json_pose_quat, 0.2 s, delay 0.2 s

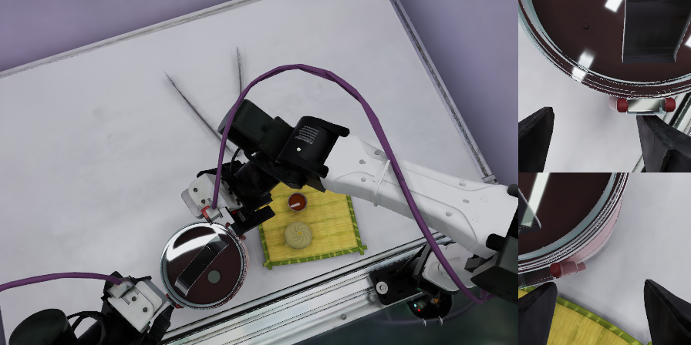R 241 25 157, -22 74 -63, 96 27 -2, 61. L 148 184 155, 39 -68 -63, -87 -50 0, 60. Camera 156 -4 755, 22 -8 -97, -34 -94 0
{"right": {"position": [0.241, 0.025, 0.157], "rotation": [0.348, -0.547, -0.718, -0.253], "gripper": 0.061}, "left": {"position": [0.148, 0.184, 0.155], "rotation": [0.217, 0.781, -0.451, 0.374], "gripper": 0.060}}

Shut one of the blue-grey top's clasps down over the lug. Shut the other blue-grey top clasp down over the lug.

{"right": {"position": [0.232, -0.013, 0.158], "rotation": [0.407, -0.528, -0.680, -0.305], "gripper": 0.081}, "left": {"position": [0.124, 0.219, 0.159], "rotation": [0.217, 0.769, -0.490, 0.347], "gripper": 0.072}}
